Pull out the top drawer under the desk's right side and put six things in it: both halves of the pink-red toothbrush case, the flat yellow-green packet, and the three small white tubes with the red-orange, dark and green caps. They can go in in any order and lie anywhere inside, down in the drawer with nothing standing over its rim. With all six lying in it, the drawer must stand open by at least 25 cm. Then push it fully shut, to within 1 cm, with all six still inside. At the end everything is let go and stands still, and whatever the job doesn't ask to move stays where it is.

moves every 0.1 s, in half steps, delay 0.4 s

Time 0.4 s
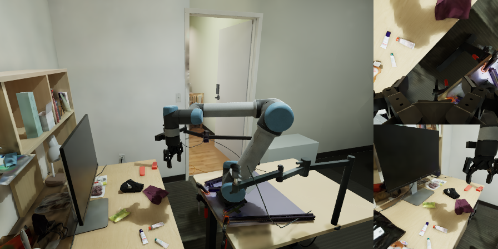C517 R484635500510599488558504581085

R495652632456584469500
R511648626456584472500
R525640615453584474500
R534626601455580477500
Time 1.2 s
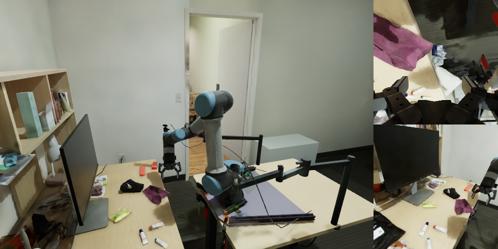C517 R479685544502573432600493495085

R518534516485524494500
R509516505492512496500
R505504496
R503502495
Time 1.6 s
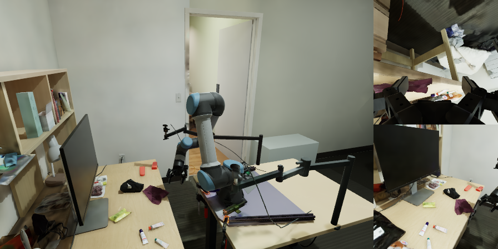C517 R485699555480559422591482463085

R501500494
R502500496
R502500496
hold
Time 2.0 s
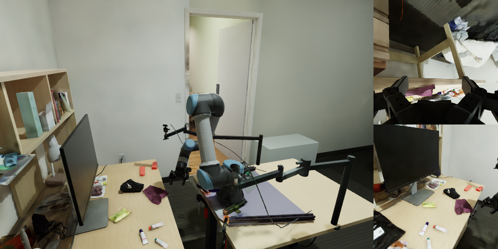C517 R486701556477556421589479459085

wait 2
R490512510498508504500
R467544545495526512500
R444586593489550522500
R434618630487568529500
R444626642487574531500
R464612629490568529500
R483576589494546521500
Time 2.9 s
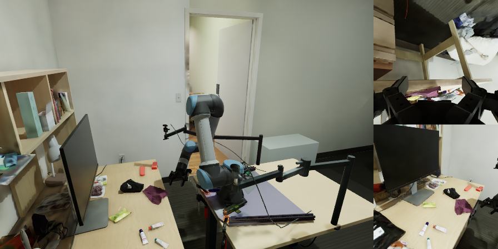C517 R481708563463552423584483448085

R494536544498522510500
R499508514
R501500504
R501500504
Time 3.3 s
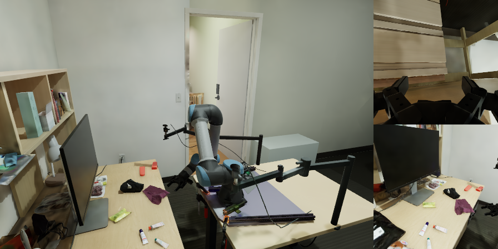C517 R473728585427537443558491419085

R501500504
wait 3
R466498512501500504500
R389488529501498517500
R315474536500494526500
R320472524500494526500
R399482506499496514500
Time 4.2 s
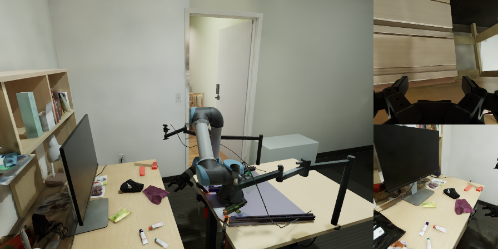C517 R472729587425536445556492418085

R470496499
hold
hold
hold
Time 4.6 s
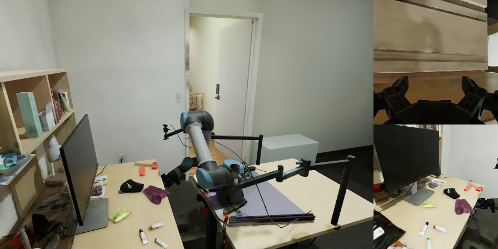C517 R445724592422526443559500419085

hold
R489502493
R480502488
R470504483
R474504485
R477504488
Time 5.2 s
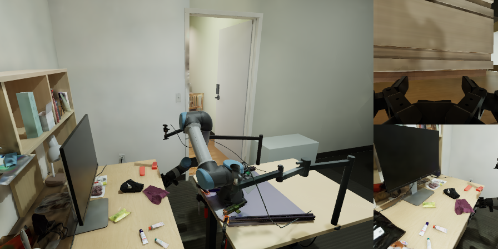C517 R444725592422526443559500419085

R478504492
R483506496
R490506498
R500506500
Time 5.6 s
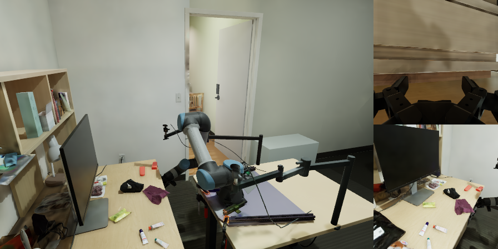C517 R440725590422526443559500419085

R503506500500500497500
R507506502503500495500
R510506502504500492500
R500500500500500500500
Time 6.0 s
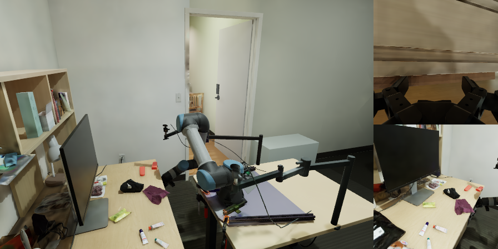C517 R438726589422525443559500419085

R500500500
R489498496
R492500499
R493500498
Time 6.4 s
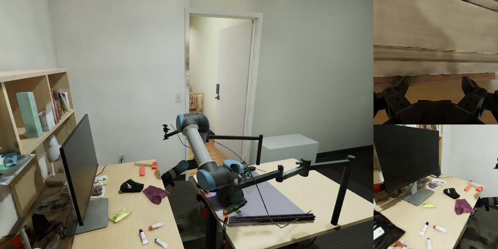C517 R438726589422528443559500419085

hold
hold
hold
hold
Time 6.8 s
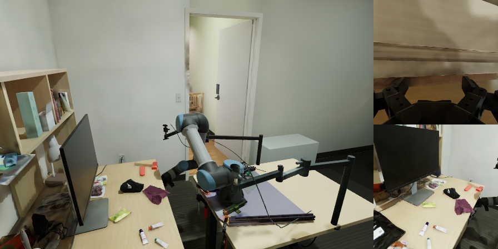C517 R436726589422525443559500419085

R508498501502500496500
R525496505507500489500
R532494507510500487500
R522496508506500492500
R508496504
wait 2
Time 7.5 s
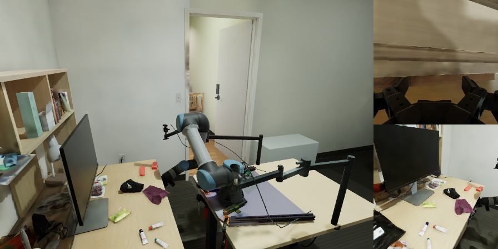C517 R440726589423531444559500419085

hold
hold
R501500502
R500504500
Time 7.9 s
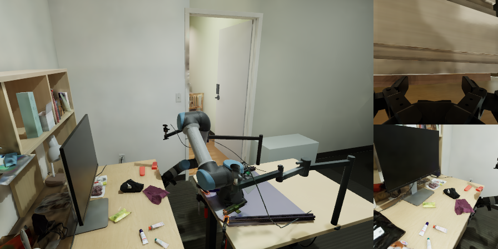C517 R441725590424532444559500419085

R500506500502500499500
R500506500
R503506500502500496500
R504506499502500496500
R506506501504500492500
R508504501505500493500
R510504502504500492500
R511504501503500495500
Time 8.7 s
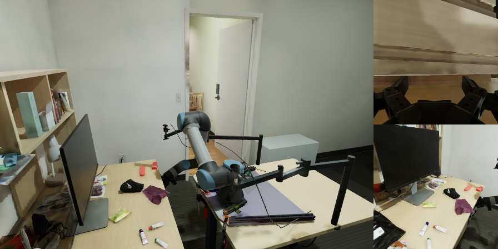C517 R441726590424534445559500419085

R510506502502500493500
R510504502
R510504502
R510504502500500497500
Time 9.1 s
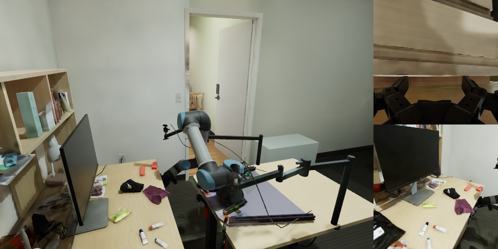C517 R442726590425538446559500419085

R510504502
R510504502502500496500
R508504501
R508504501
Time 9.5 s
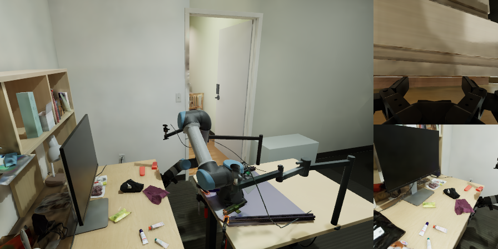C517 R443726591426540446559500419085

R507504502
R508504501
R508504501
R510504502
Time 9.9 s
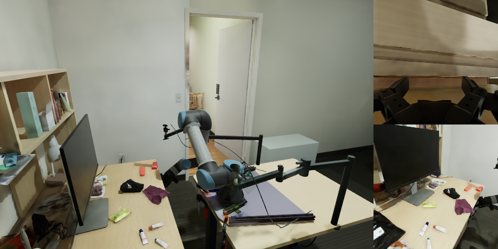C517 R444726591426541446559500419085

R510504502500500497500
R510504502
R506502501
R503502500
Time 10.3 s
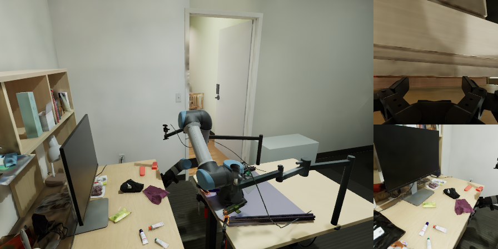C517 R445726591426541446559500419085

R503502500
hold
hold
hold
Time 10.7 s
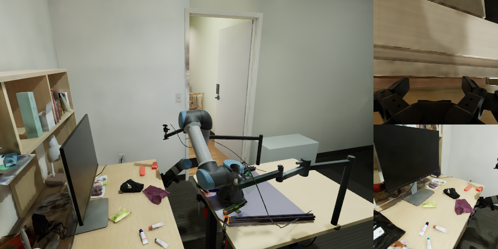C517 R446726592426542446559500419085

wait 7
R506502501
R510502502
R514504504
R517504504
R519504505
R522502505
R525502505
R528502506
R531504506
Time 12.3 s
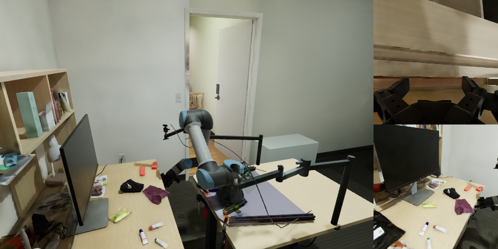C517 R448727592426542446559500419085

R532504507
R535504508
R536502509
R538502508
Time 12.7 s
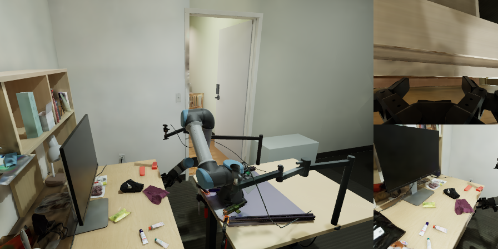C517 R452727593426542446559500419085

R535502508
R535502508
R535502508
R532502507
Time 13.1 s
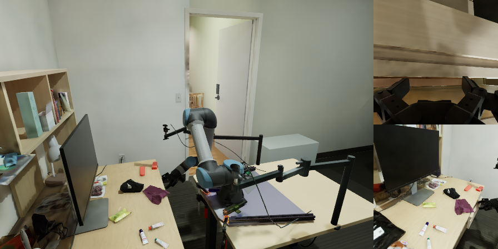C517 R458727595426542446559500419085

R531502506
R532502507
R535502508
R535502508
